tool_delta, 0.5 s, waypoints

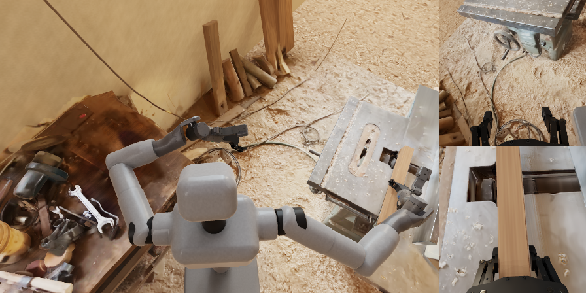R 814 1135 444, 38 67 63, 84 2 -53, 40. L 85 956 584, 74 63 23, 4 30 -95, 72. Camera 1183, -2 87 50, 100 2 0

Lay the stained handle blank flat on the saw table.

R531425530501502500460 L500500500500500500501
